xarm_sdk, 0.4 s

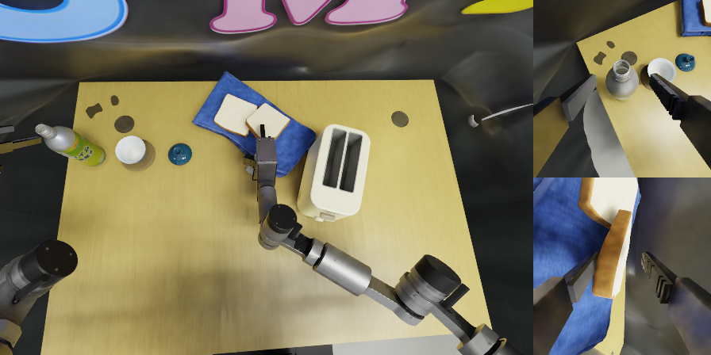R 582 31 84, 91 -1 -41, 41 0 91, 43. L 533 541 227, 54 -25 -81, -43 -90 0, 56. Camera 303 73 731, 23 -7 -97, -5 -100 6
right.set_servo_cartesian([581.5, 31.2, 83.5, 114.1, 0.0, 89.5])
right.set_gripper_position(394)
left.set_servo_cartesian([533.4, 540.7, 227.3, -179.6, -36.3, -26.0])
left.set_gripper_position(518)

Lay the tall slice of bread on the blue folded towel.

right.set_servo_cartesian([560.5, 35.3, 85.3, 114.1, 0.3, 89.7])
right.set_gripper_position(392)
left.set_servo_cartesian([533.4, 540.6, 227.1, -179.7, -36.3, -26.0])
left.set_gripper_position(522)
